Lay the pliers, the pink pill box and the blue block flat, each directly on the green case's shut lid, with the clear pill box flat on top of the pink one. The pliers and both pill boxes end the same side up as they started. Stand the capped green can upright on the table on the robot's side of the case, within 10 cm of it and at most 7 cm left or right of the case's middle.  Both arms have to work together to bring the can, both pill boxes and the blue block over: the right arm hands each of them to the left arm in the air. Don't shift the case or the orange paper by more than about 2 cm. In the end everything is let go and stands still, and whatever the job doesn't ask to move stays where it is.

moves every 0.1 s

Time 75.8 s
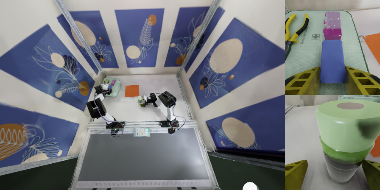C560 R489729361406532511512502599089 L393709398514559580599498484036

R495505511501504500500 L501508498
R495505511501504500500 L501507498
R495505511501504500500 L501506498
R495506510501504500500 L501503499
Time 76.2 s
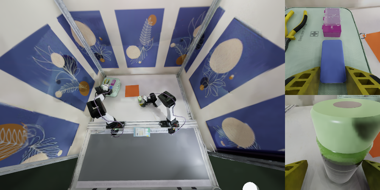C560 R489729362406532512513501599089 L394711397514559579599498484036

R496504508500503500500
R498501506
R499499504
R500499502
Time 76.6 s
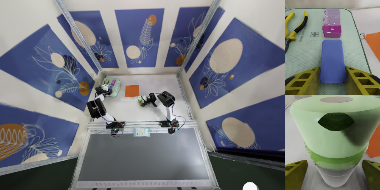C560 R488730364406532514515501599089 L393711397513558580599499484036

hold
hold
hold
hold
R501501499500500499460 L500500500500500500540
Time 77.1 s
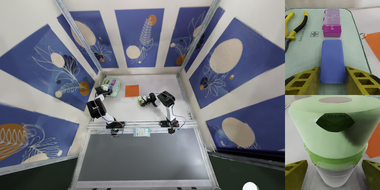C560 R488730364406532515516501599080 L394711397514558580599499484038

R500501499500500499460 L500500500500500500540
R500501499500500499460 L500500500500500500540
R500501500500500500460 L500500500500500500509
R501501499500500499460
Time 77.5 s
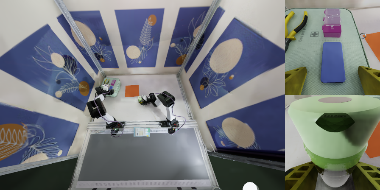C560 R488730364406532515516501599050 L394711397514558580599499484080

R501501500500500499460
R500501499500500500460
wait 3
L500491498
L499482496
R501496499500498500490 L501468493500501500500
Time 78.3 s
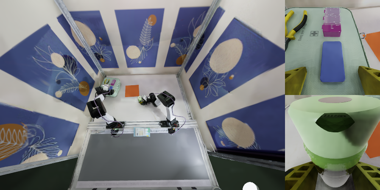C560 R488730364406532515516501599050 L394711397514559580599498484081

R501491499500497500490 L501454490501502500500
R500482500500495500490 L513450490502509501500
R500473500500492500490 L526456489501517501500
R498465502500490500490 L540476489499524500500
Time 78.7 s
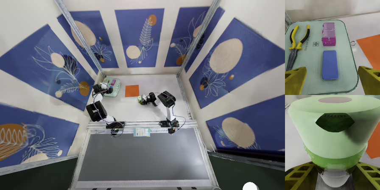C560 R487729364407534512514503599050 L396699395518557580598500478081

R496458505501488502490 L547490488498528499500
R495458510502489503490 L553496488498531499500
R495462511501489502490 L555495490499532499500
R495469513500490502490 L553494492500532500500
